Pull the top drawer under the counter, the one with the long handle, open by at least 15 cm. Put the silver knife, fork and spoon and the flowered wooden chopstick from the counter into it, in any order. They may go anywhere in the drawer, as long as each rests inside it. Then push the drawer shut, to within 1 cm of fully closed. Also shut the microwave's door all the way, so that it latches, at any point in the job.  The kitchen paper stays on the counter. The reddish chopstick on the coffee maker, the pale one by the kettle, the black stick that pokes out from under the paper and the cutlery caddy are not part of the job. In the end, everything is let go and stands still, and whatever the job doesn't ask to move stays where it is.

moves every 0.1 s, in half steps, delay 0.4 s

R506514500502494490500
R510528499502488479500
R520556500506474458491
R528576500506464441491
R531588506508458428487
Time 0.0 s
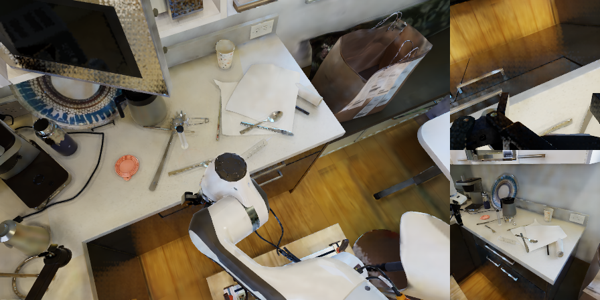C565 R484720304477597501403477493088e576630215

R530592513510456421495
R525592520512456421490
R522592526517454422495
R519592531521454424490
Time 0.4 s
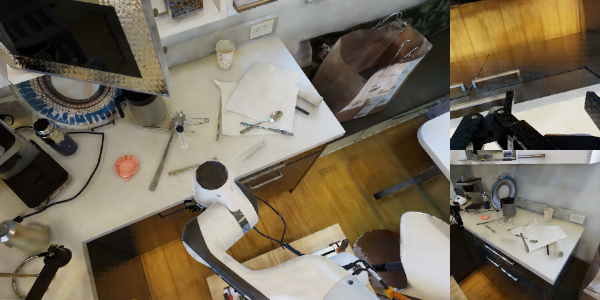C565 R488728302496600503402497479078e571629219

R516592537526452427494
R512590544531452431491
R509592550533450437500
R503592555538448441494
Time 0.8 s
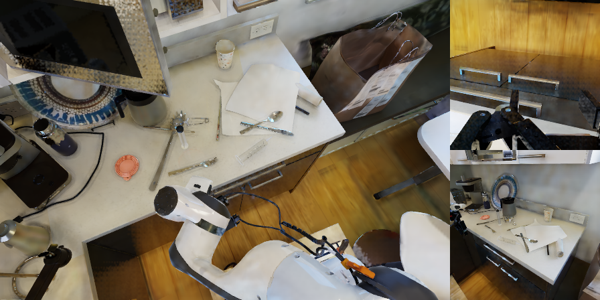C565 R494743304534593516418538457068e558626232

R501594558540448447500
R499594559545446451495
R498592564547444454500
R498584561546446461500
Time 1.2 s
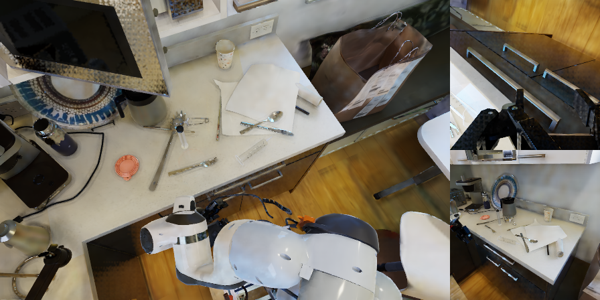C565 R500755310557570544452571449058e545628253

R498574558544450465500
R497556545534462475500
R495538535527472482500
R490518524519484490500
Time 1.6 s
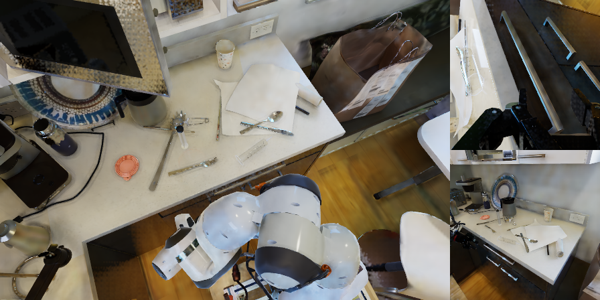C565 R502767318554541573489590457053e531639274

R487502518514490497500
R486494514510496502500
R489490511507496502500
R490490510506498503500
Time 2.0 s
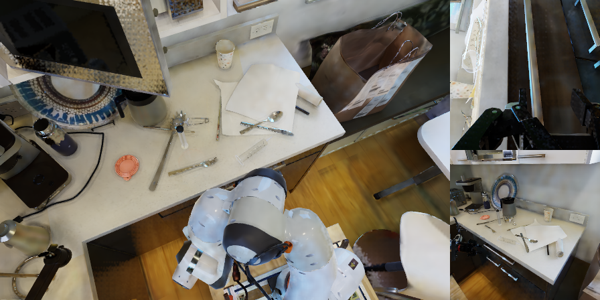C565 R504777324543522588509595471053e518652283

R493492510506498503500
R494494508
R496496504
hold
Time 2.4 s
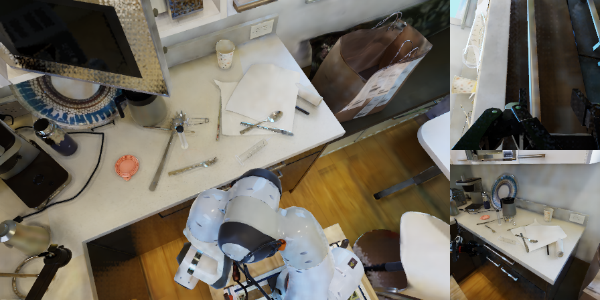C565 R503778325541520589511596474053e516654284

hold
hold
hold
hold
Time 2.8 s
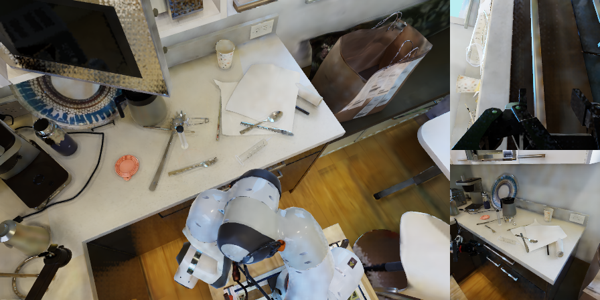C565 R502777326540518590510596476053e516655284

R496502513
R490506527
R485510539
R482516545
R481522544
R480526539493500496500
R485524525493500496500
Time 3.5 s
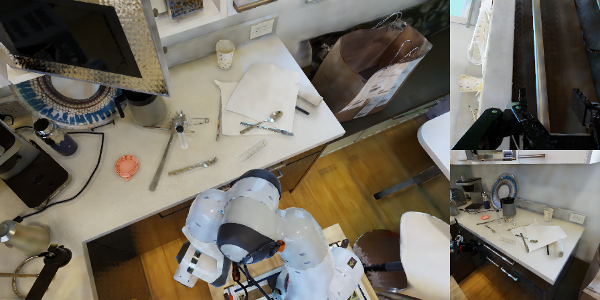C565 R501776328540517590510597477053e516655284

R491520514492500494500
R494514506492500494460
R496510504492500494460
R497508503493500496460
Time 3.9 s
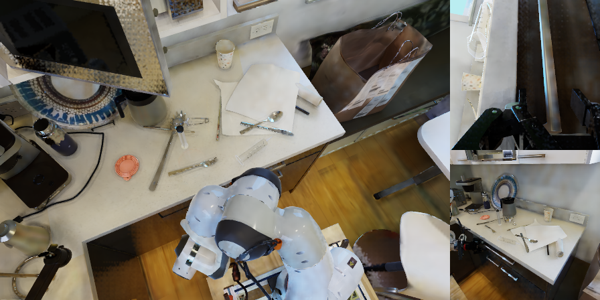C565 R499777334540515591509598480053e515656285

R497506503493500496461
R497504503493500496471
R497502503493500496480
R503498489489500494486
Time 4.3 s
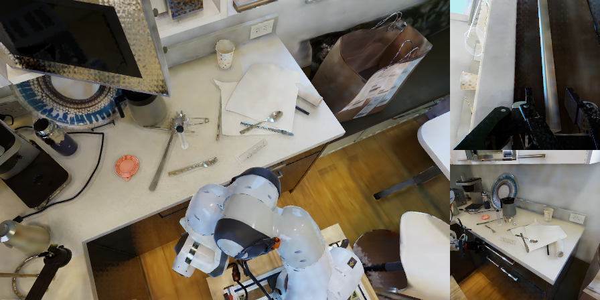C565 R498778335540515590509597480035e515657286

R510498473485500493486
R525500442476500487486
R538500413468500484490
R553500376458500480490
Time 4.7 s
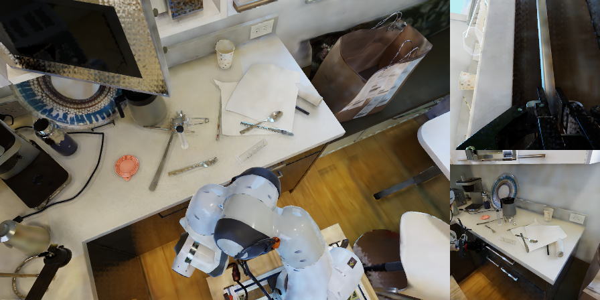C565 R498778335540516590509597479015e515657286

R564502351452500480490
R570502340449500479490
R572502338449500479490
R569502341452500482490
R567502348456498484490
